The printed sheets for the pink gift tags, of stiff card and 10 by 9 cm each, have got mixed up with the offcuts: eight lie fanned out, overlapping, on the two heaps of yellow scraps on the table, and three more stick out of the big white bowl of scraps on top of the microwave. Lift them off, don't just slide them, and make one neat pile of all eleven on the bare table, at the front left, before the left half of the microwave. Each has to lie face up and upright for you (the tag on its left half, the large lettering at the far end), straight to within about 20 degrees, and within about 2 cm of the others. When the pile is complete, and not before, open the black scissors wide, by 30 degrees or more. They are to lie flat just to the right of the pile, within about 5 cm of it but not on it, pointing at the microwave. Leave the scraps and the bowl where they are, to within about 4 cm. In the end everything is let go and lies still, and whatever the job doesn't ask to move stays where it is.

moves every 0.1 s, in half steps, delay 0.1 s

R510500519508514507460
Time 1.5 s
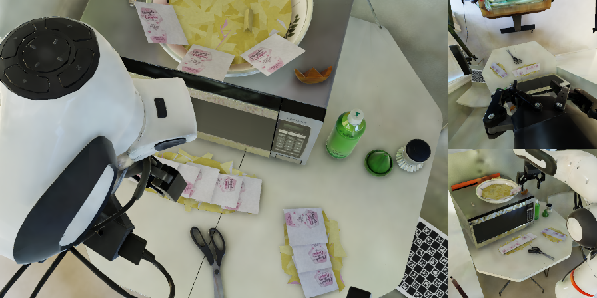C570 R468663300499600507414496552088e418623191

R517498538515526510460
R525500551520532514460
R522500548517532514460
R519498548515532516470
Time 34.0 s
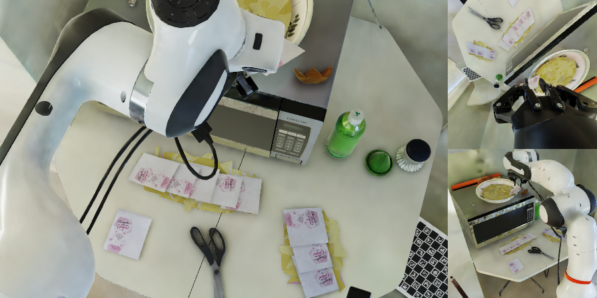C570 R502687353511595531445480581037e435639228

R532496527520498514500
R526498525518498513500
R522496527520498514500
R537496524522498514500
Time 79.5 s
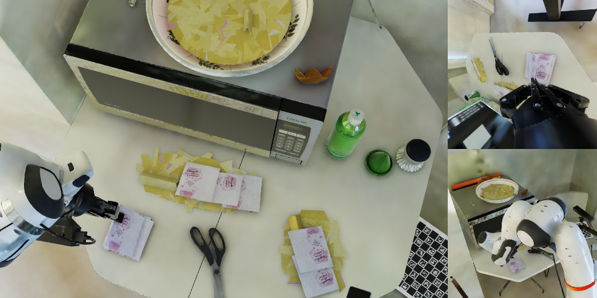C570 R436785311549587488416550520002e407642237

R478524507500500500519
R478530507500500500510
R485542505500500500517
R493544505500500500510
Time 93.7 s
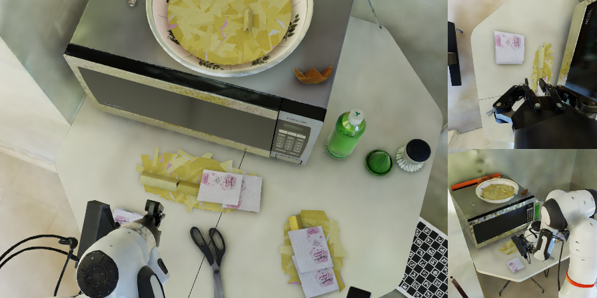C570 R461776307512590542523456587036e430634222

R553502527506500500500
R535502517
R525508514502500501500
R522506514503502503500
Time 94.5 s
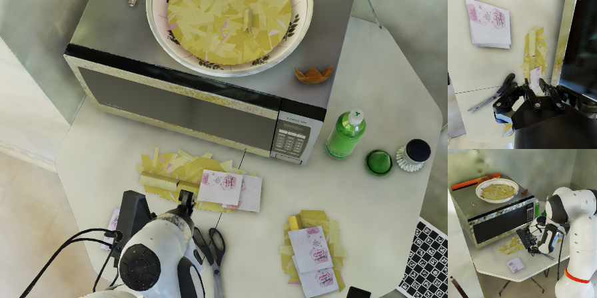C570 R476777314513588546524452584036e441639225

R518510507
R512510508
R509508508
R513508506
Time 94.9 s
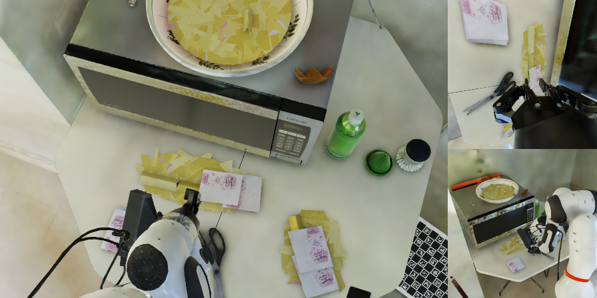C570 R479778315513587547524451584036e443640226

R512510505503500500500
R509508505
R502506504
R499504502
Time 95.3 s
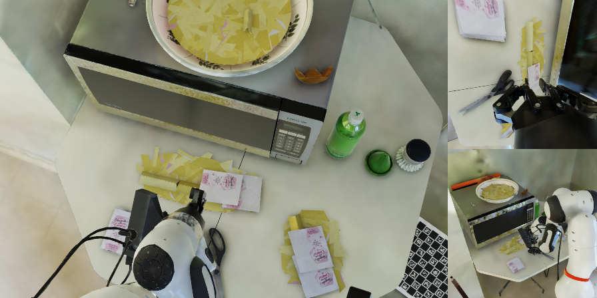C570 R481779316514587548524450583036e444642228

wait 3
R508520509498492499500
R514536520498486499500
R523548528500482500500
R522546527500480500500
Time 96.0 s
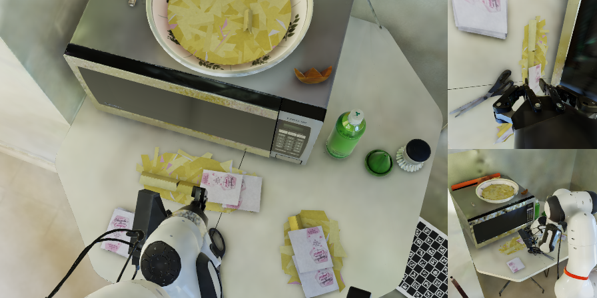C570 R483783318511587548518451585036e448646230

R514548530500488500500
R508556536
R497554540
R500546534
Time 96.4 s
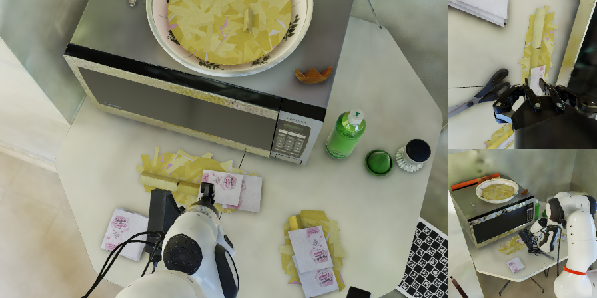C570 R485794324508587548512451586036e457655234

R511524520
R508516515
R501506508502500501464
R499502502500500500464
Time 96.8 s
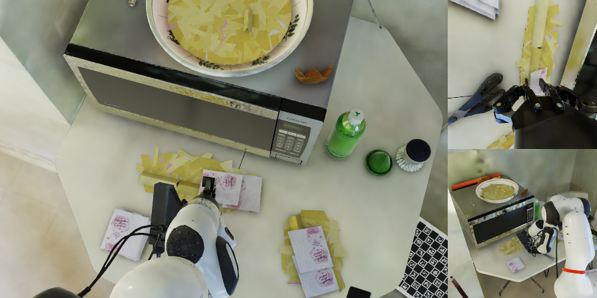C570 R486800328508587549512451586035e457661239

R498492499500500500466
R499486502500500500476
R499476502497502500483
R500466506497502500485
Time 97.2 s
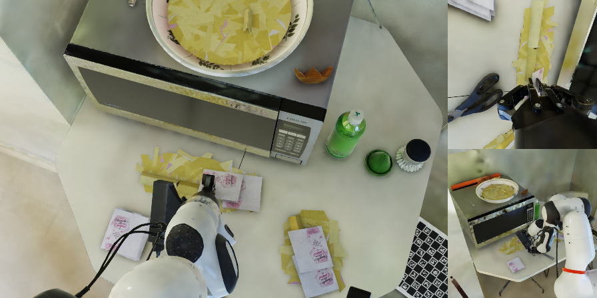C570 R486797330508586550512449585015e458660238

R504456520497500500486
R504456530499500502490
R505448528499500502494
R503438518
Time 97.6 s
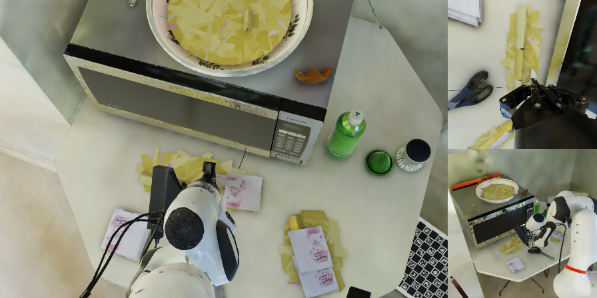C570 R487788335508587549513450586002e462656230

R495420488
R491414458e480434431
R490450460
R495484485
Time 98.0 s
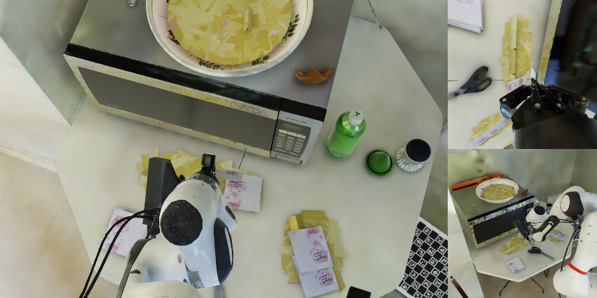C570 R487773332509587549513450586002e463648220

R495508506
R502506504
hold
hold
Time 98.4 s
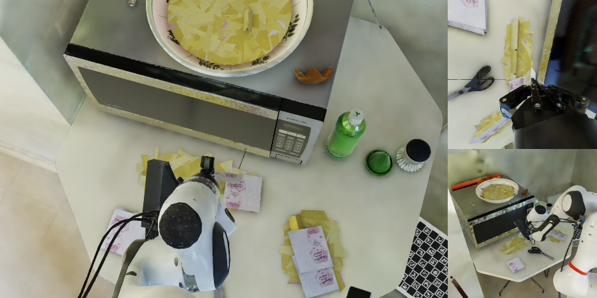C570 R487772332508587549513450586002e461646218

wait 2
R476496485488494490498
R454492468476490479498
R437484459471488475498
R442484463473486477498
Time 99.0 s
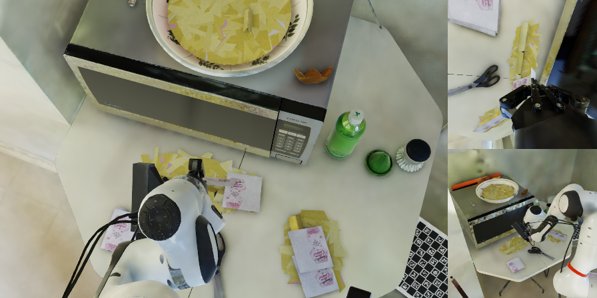C570 R480771328514591540503459591002e455642219

R451496458472482484498
R449496461472478487498
R445492463474474493498
R446494462477470499498
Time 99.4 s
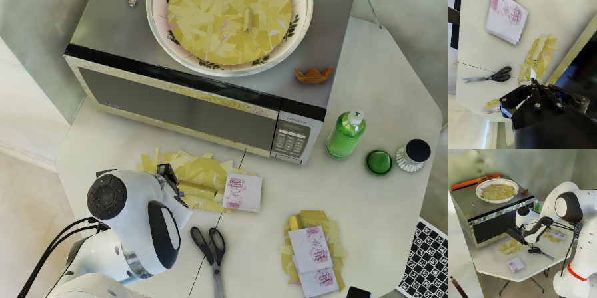C570 R469769320521595525485478596002e444635217

R453496465482468506498
R456496468484466507498
R457496471485466511498
R458498472488466514498
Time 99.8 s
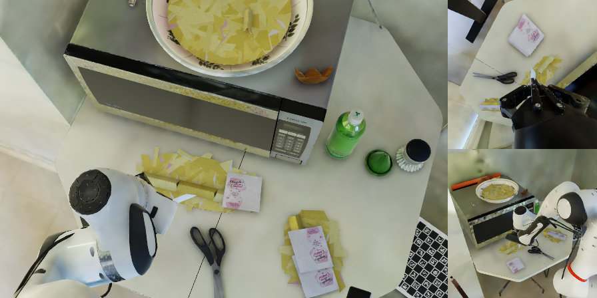C570 R459769314514598516462490592002e440632213

R464500474491464516498
R466502476494464516498
R464500480497466519498e503496487
R466502481499466520498e509498487
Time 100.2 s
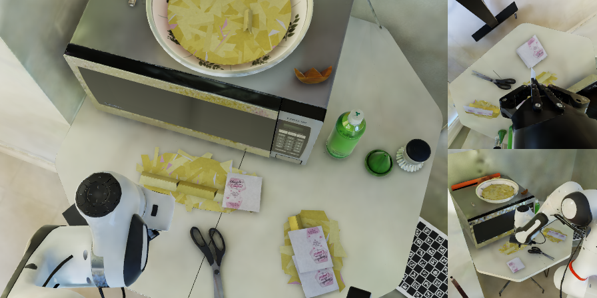C570 R452769309500599513441490580002e441631210

R467504480500466521498
R469504481502466520498
R469506484505466522498
R470508485506468524498
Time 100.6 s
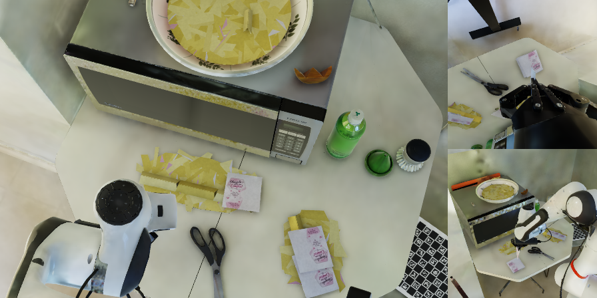C570 R445770305484598511425481563002e445632207

R472510487509468523498
R474512488510468522498
R476516488510468522498
R479518490513468522498
